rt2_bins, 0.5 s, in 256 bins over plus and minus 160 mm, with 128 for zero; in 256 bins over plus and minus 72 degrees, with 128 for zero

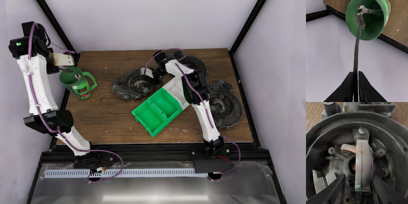R 448 17 51, -4 71 -71, 99 12 6, 37. L 367 427 344, 39 37 -85, -86 -20 -48, 6. Camera -141 -13 916, 46 -1 -89, -6 -100 -2

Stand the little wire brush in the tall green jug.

0 119 119 185 128 128 129 95 150 130 78 125 146 128 255
